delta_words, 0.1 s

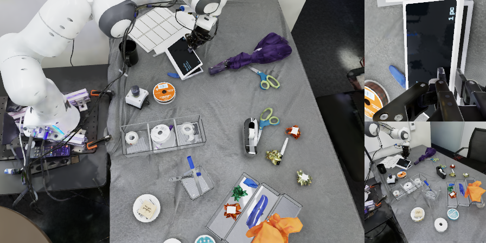R 48 1001 891, -32 93 -16, 84 36 41, 19. Camera 1071, 0 89 45, 100 0 0

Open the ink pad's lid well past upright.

R left 28 up 28 near 16 tipnear 1 tipleft 1 close 8
